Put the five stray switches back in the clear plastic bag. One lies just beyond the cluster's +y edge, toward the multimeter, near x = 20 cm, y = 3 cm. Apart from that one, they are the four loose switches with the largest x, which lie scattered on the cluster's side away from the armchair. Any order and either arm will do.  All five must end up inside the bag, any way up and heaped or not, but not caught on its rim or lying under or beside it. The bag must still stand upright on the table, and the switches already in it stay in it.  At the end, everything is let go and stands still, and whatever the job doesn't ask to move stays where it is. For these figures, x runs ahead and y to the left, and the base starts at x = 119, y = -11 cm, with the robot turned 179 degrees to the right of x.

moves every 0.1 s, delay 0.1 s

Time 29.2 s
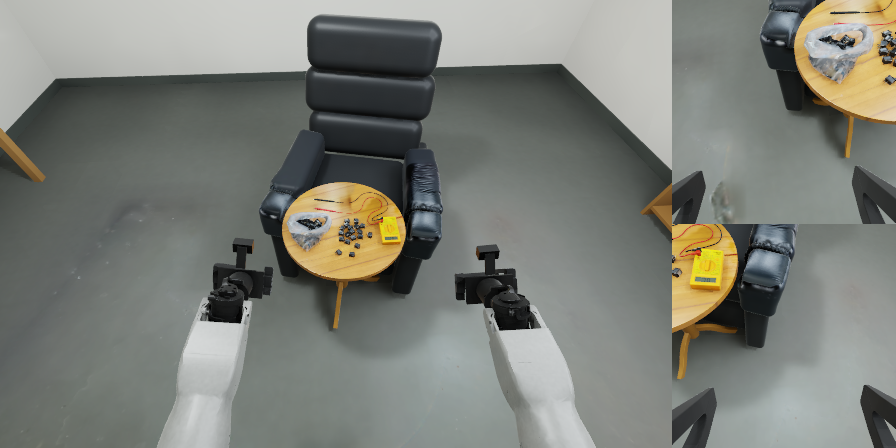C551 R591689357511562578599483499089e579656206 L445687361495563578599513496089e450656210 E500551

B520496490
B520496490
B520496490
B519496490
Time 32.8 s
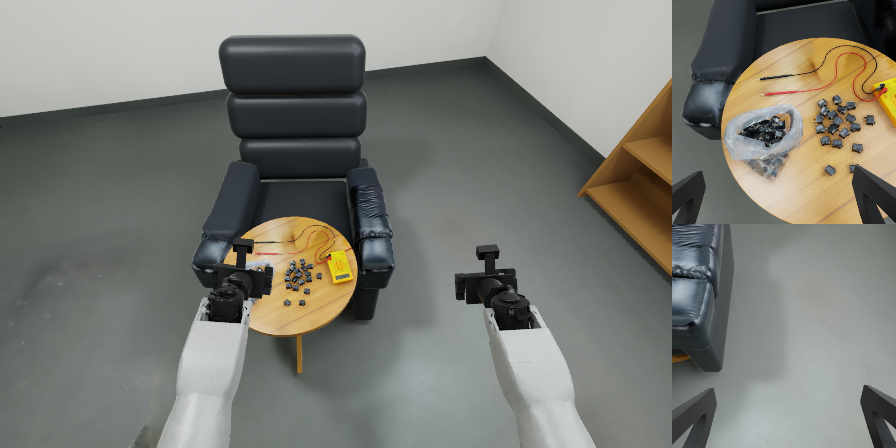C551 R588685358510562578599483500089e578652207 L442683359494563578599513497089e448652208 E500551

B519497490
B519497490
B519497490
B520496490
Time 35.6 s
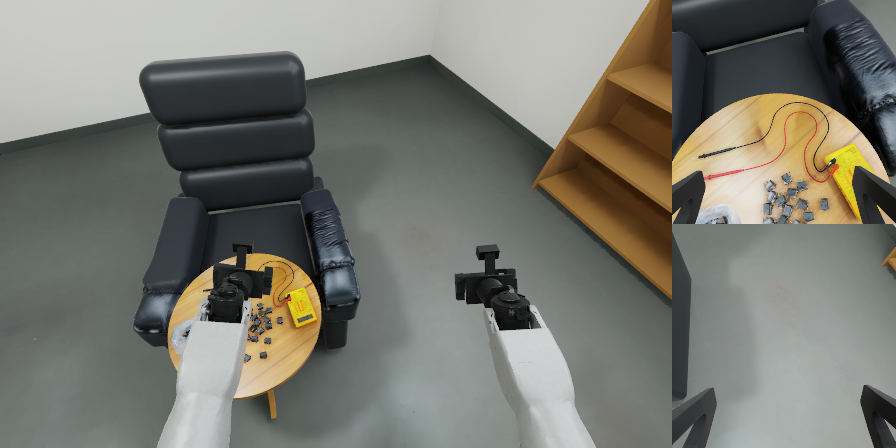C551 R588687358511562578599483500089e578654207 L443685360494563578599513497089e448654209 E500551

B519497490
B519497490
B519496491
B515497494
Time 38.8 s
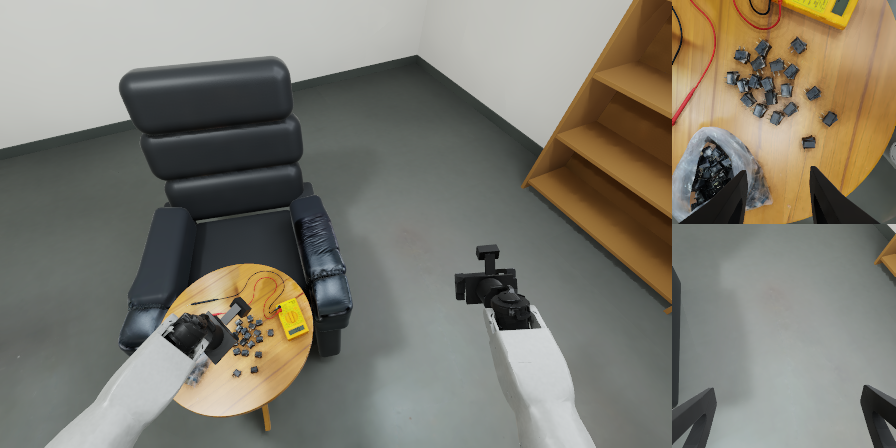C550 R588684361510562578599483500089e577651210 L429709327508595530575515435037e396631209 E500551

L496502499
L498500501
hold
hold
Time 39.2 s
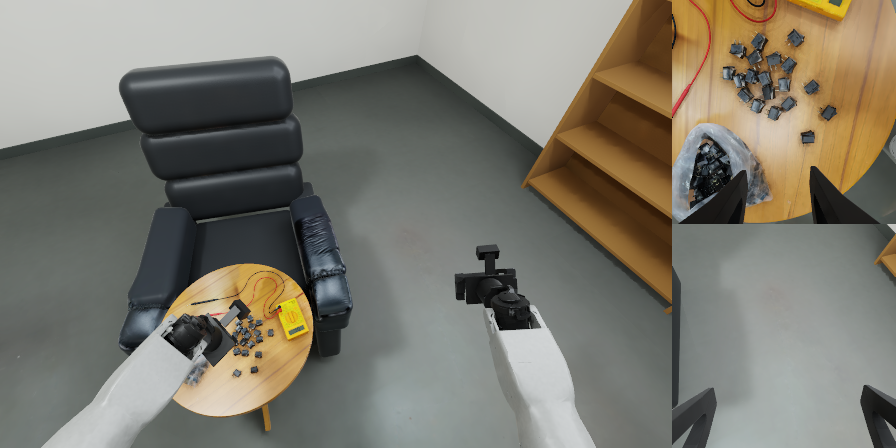C550 R588684361510562578599483500089e577651210 L428709326508596528573514434037e395630210 E500551

hold
L499508497498500501500
L499516495496499501500
L499526491492497502500
L498532490490495502500
L501525493493496501500
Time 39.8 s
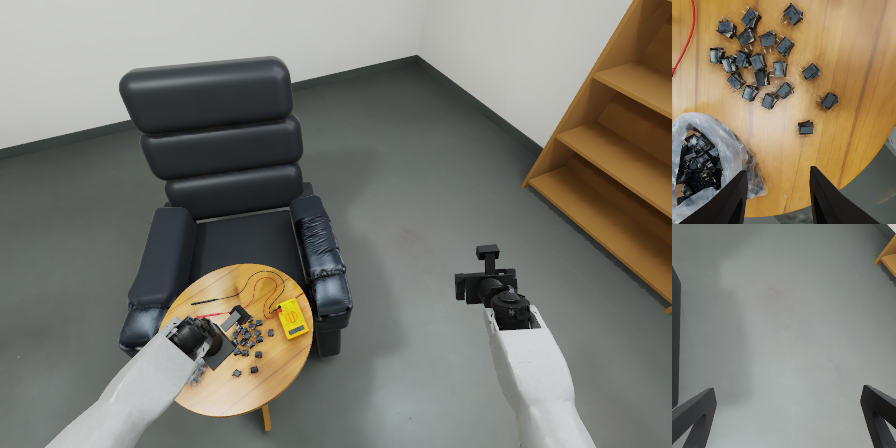C550 R588684361510562578599483500089e577651210 L426717323504598521574511434037e396631212 E500551

L501525494493496501500
L500529492492496502500
L499522496494497502500
L504519498494497500500
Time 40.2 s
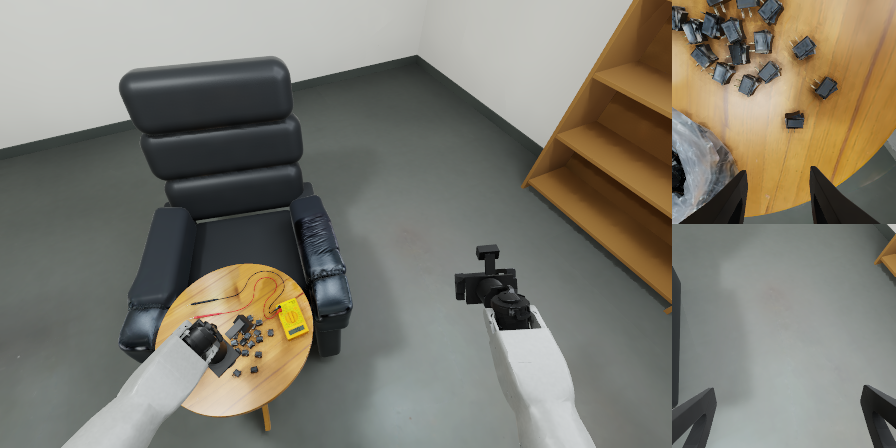C550 R588684361510562578599483500089e577651210 L425728320501599511577506437037e402634216 E500551

L505519498494497500500e539521501
L507522496494497500500e535518503
L512517494496498499500
L507511497
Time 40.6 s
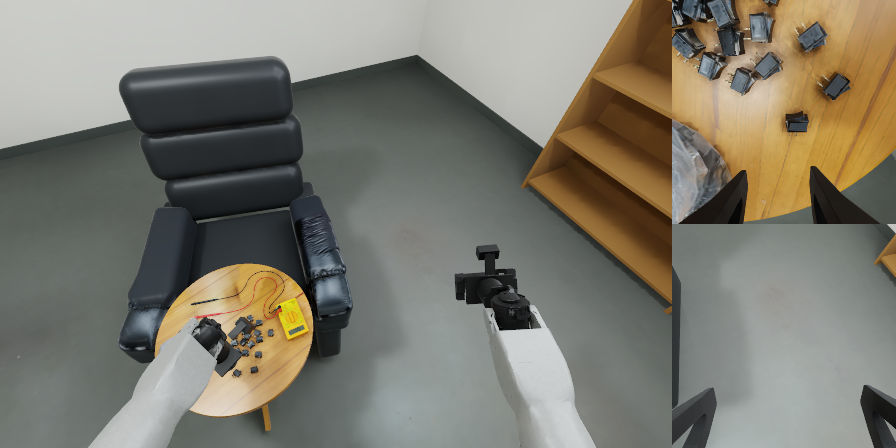C550 R588684361510562578599483500089e577651210 L425735319500600503579502439037e412640218 E500551

L501510499499499500500
L497509500
L499507502499499501500
L502506502e513505503
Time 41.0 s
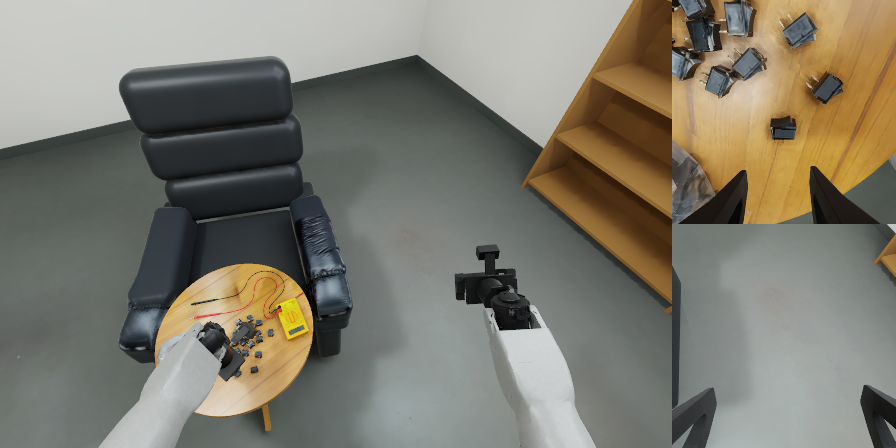C550 R588684361510562578599483500089e577651210 L425739318500600501580501440037e415641218 E500551

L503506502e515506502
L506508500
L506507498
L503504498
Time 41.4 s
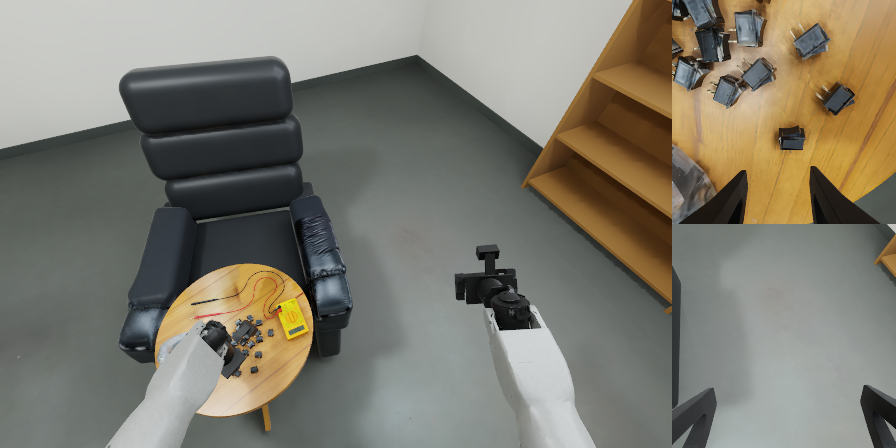C550 R588684361510562578599483500089e577651210 L425741319499600501580502440037e419643220 E500551

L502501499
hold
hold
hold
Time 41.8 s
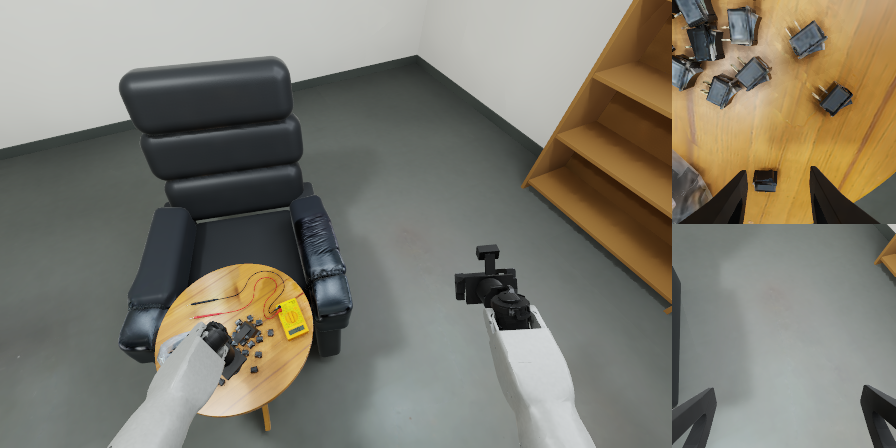C550 R588684361510562578599483500089e577651210 L425741319499600501580502440037e419643220 E500551

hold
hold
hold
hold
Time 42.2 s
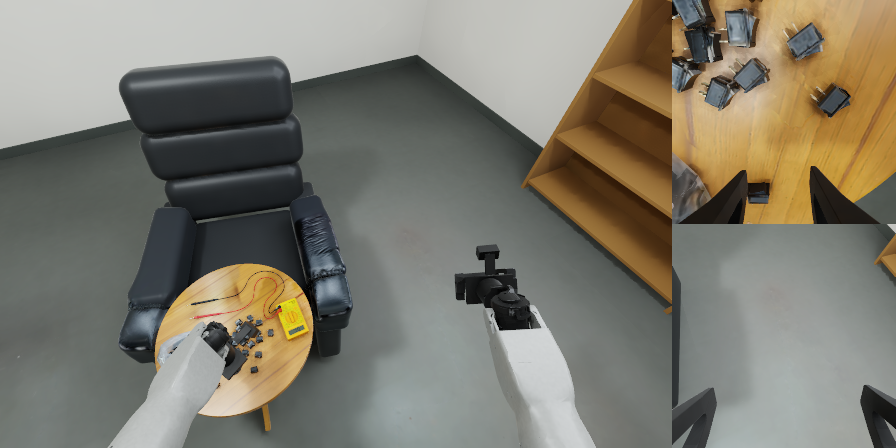C550 R588684361510562578599483500089e577651210 L426741319499600501580501440037e419643219 E500551

hold
L492499495
L485499490
L479500485
L476500485499501500500
L480499488
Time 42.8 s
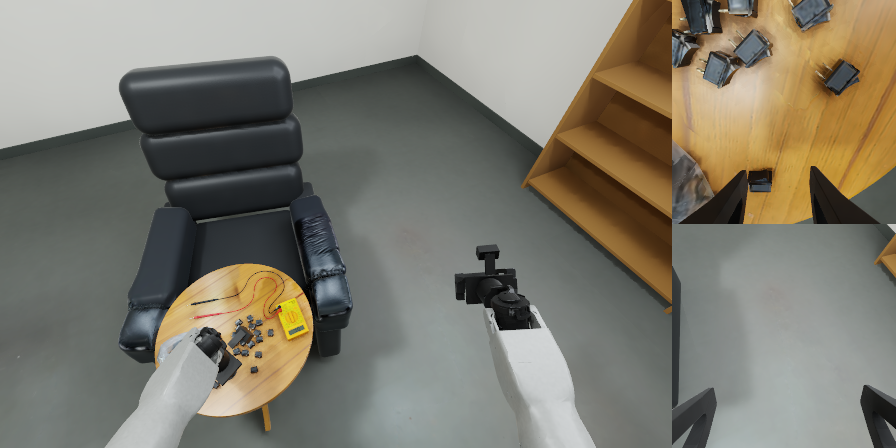C550 R588684361510562578599483500089e577651210 L423742316499600501580501440037e418643217 E500551

L487498493e502501492
L491500495e507503493
L495504495
L501506492
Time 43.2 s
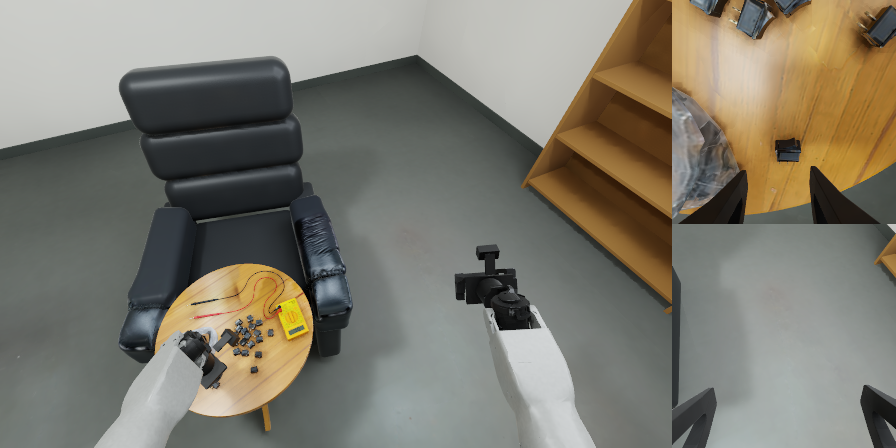C550 R588684361510562578599483500089e577651210 L414741314498600501580502440037e416642214 E500551

L496504493
L495502495
L495504497e509504498
L496506498e512505499
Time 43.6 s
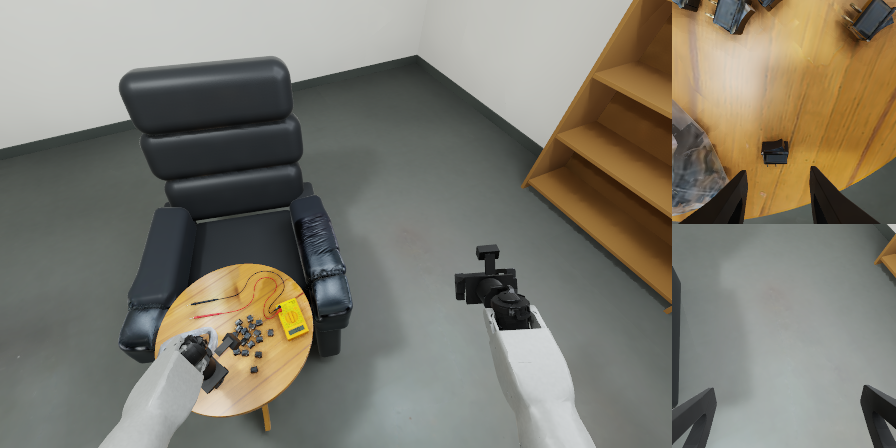C550 R588684361510562578599483500089e577651210 L414742312500600501579501439037e417642213 E500551

L500508497
L507506496
L502502498
hold
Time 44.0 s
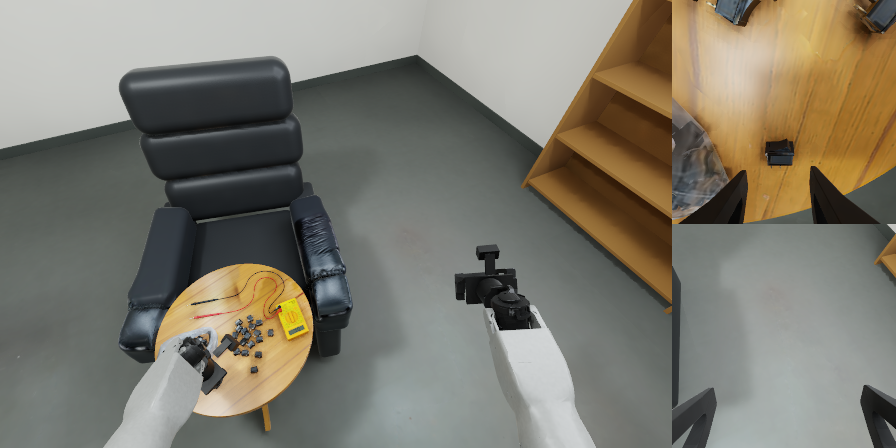C550 R588684361510562578599483500089e577651210 L414744311499600501579501439037e419643213 E500551

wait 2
L499504499
L498508498500499500500
L498510498
L500510499
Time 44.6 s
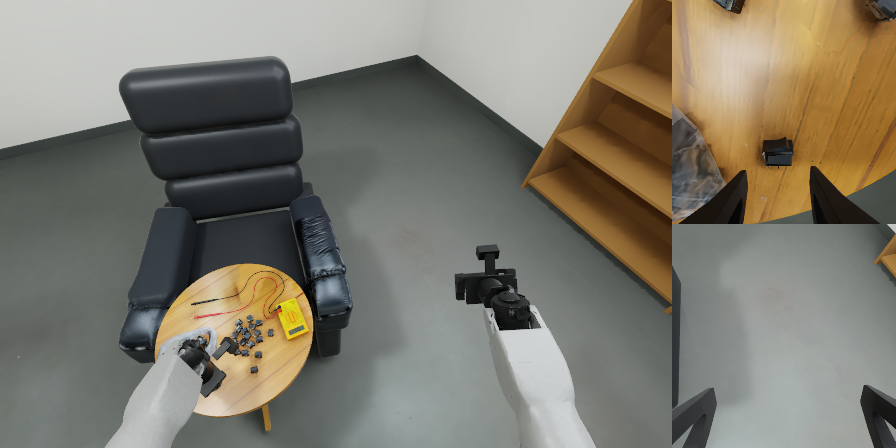C550 R588684361510562578599483500089e577651210 L413746310499600500580501440037e420644213 E500551

L501511500e515505505
L501512502e517506507
L504510503
L506508502
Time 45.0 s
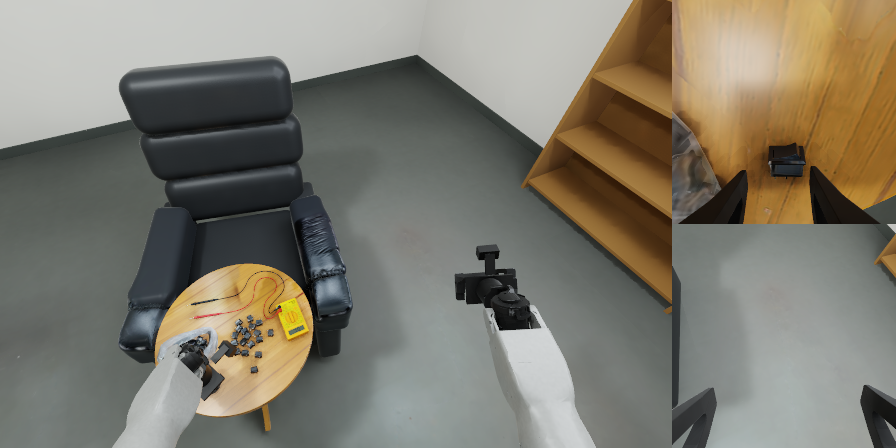C550 R588684361510562578599483500089e577651210 L411751309499600500580501440037e424645214 E500551

L502503502500499500469
L500500502500499501469
L500499502500500501483
L500499502500500500488
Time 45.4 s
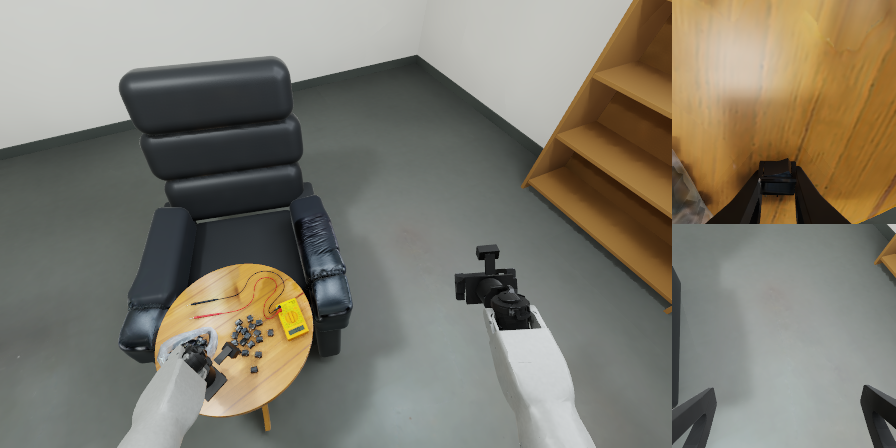C550 R588684361510562578599483500089e577651210 L413753309500600500580500440019e425646215 E500551

L500499502500500500488
L500499502500500500488
L500490502
L500481501
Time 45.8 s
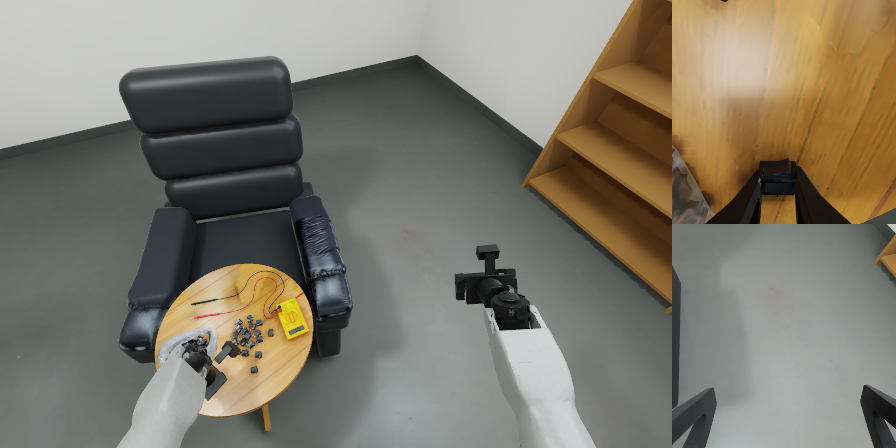C550 R588684361510562578599483500089e577651210 L413752309500600500581500441019e425645215 E500551

L501473501501504500490
L495471500501507501490e486495486
L492474500500509502490e486495491
L494477504500508501490
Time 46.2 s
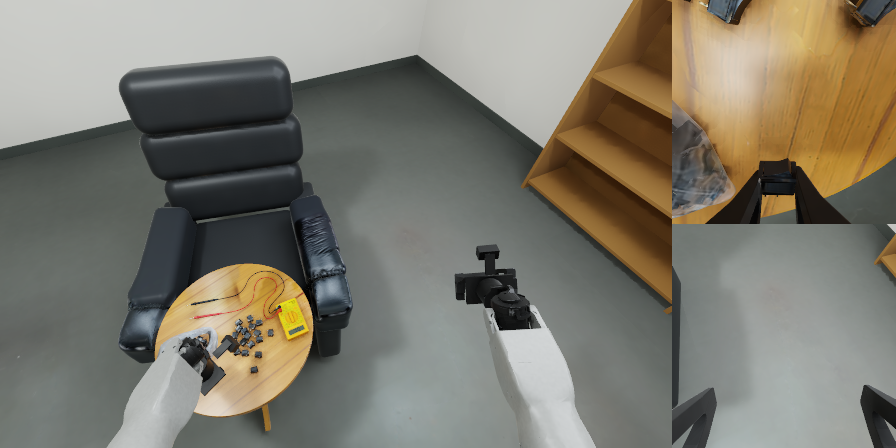C550 R588684361510562578599483500089e577651210 L413742311500600501577501436019e421644212 E500551

L495480509500508500490
L489482514500508501490
L486486519500509501490
L485488523501509501490e494497519
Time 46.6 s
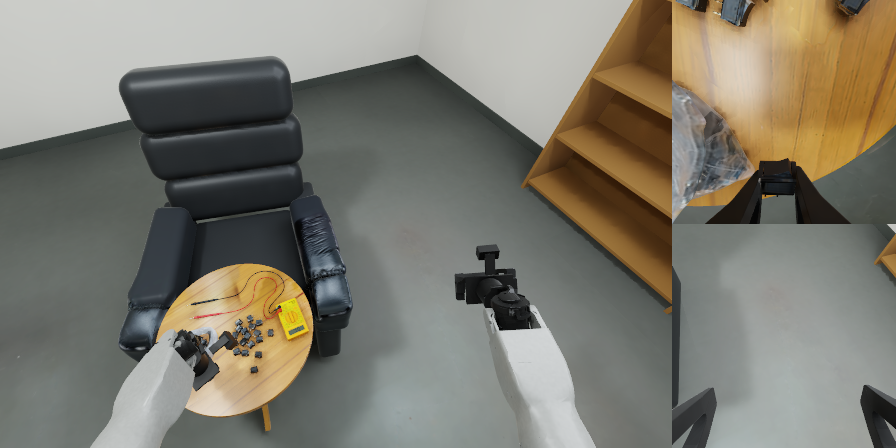C550 R588684361510562578599483500089e577651210 L412736313500600500569500428019e416642213 E500551

L483493528501510500490e497497526
L482499531500511500490
L491500521500507500490
L489497521501505500490
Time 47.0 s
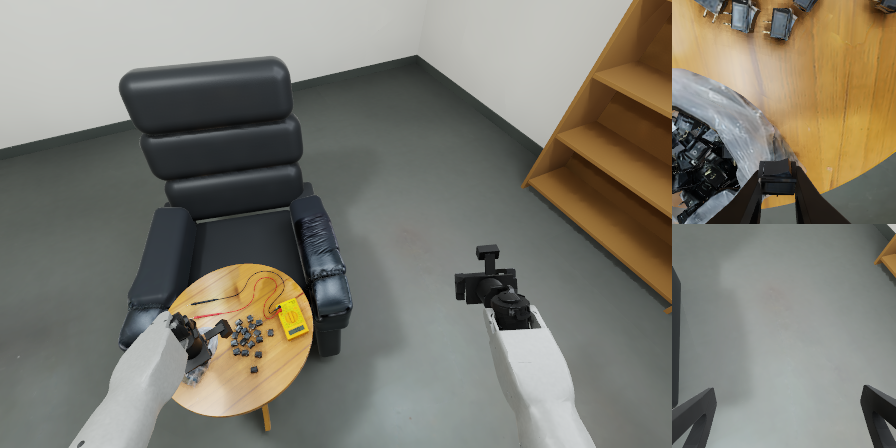C550 R588684361510562578599483500089e577651210 L406734323500600500558500419019e414640222 E500551

L487499519500507500490
L485501517499507501490
L490497515500504501490
L493497513500504501490
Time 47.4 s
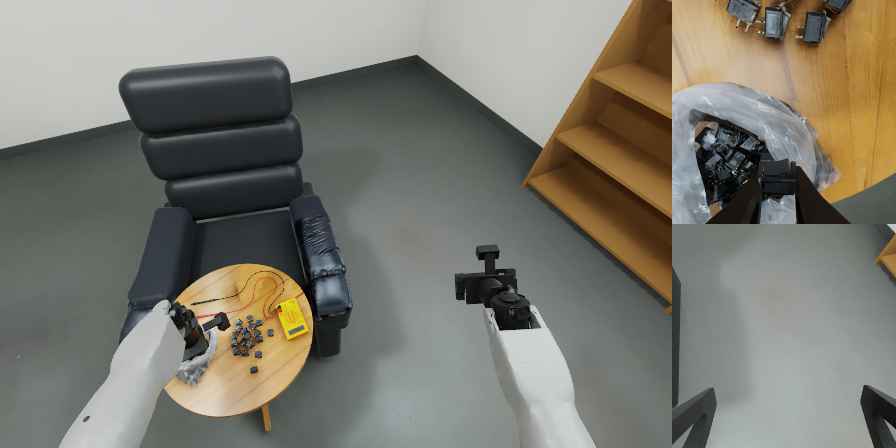C550 R588684361510562578599483500089e577651210 L402735329500600500552500414019e413639229 E500551

L494500510500504500490
L493501508500503500490
L494500507500503500490
L494499507
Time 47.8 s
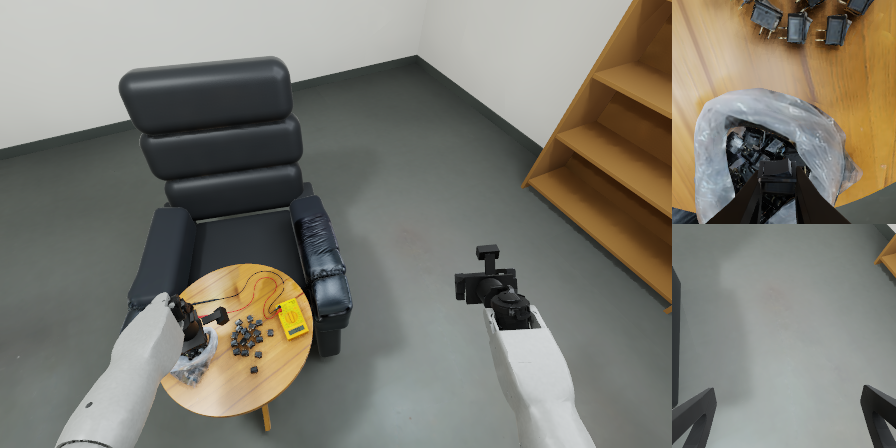C550 R588684361510562578599483500089e577651210 L401735333500600500547500412019e413638234 E500551

L495499508500503501490
L494499508500503501490
L496499506
L496499503
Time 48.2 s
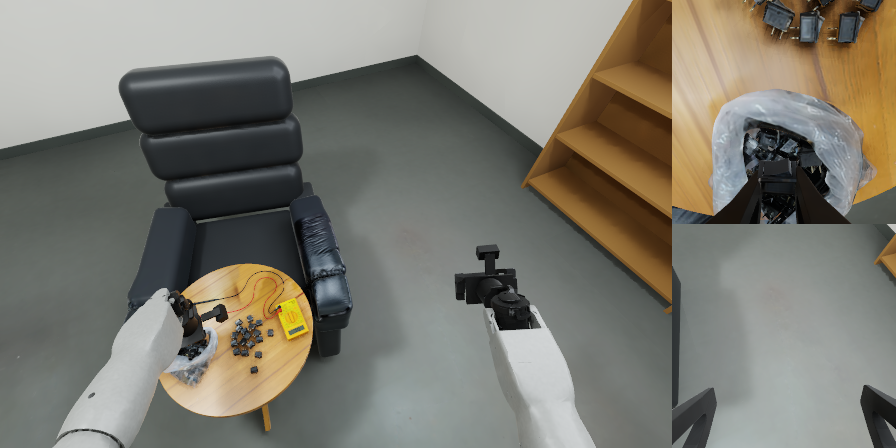C550 R588684361510562578599483500089e577651210 L400735336500600500544500410019e413637237 E500551

L498500501
L498500499
hold
hold
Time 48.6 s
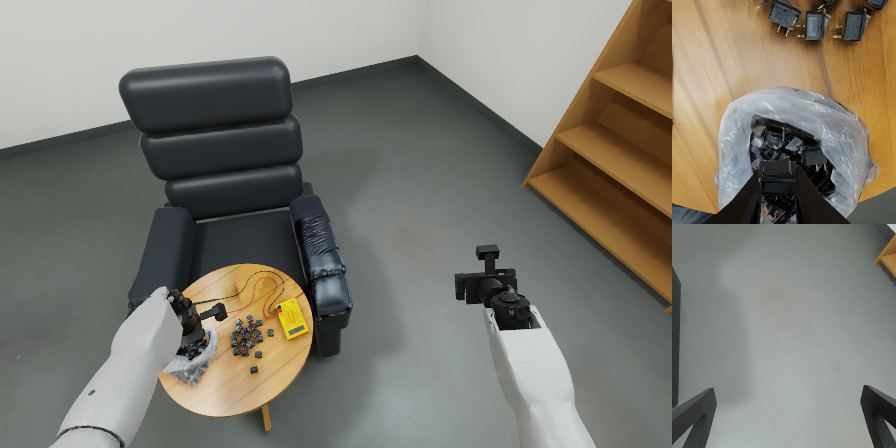C550 R588684361510562578599483500089e577651210 L399735336500600500544500410019e413637238 E500551

hold
L499504499
L499508497
L500515497
L501520498
L504517500
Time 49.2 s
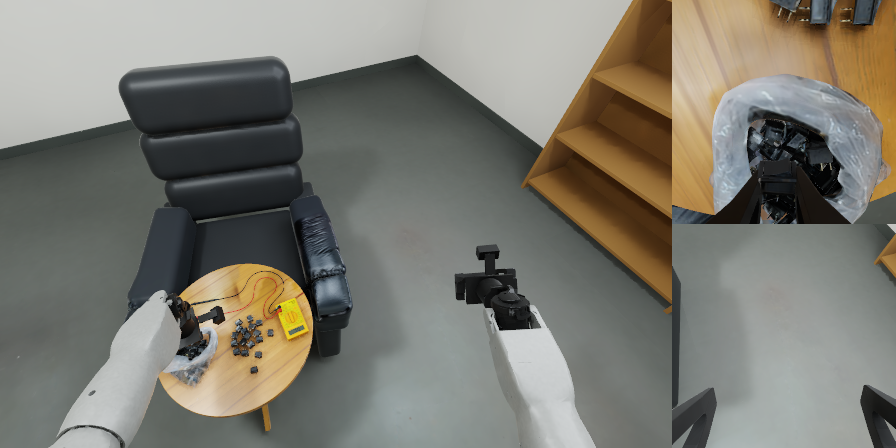C550 R588684361510562578599483500089e577651210 L396738335499600500544501410019e413637239 E500551

L506511501
L503505502500501499514
L501501502500501500508
L501499501500500500506
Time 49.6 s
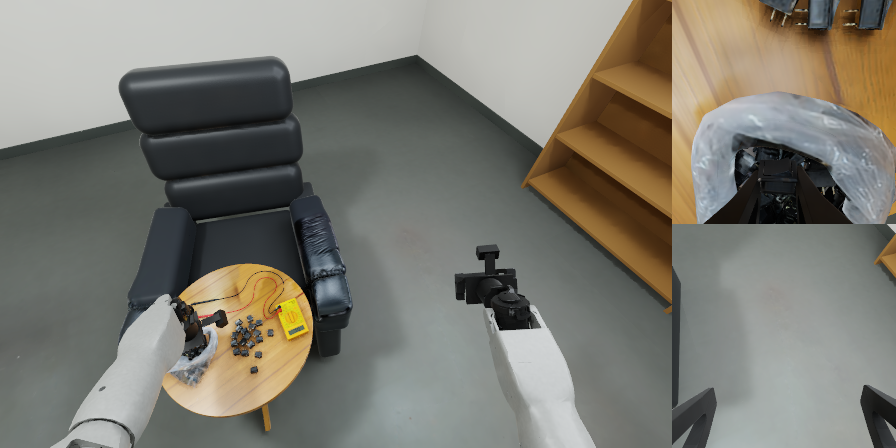C550 R588684361510562578599483500089e577651210 L397742335499600500543500410024e416637241 E500551

hold
hold
hold
L501492500
L501483500
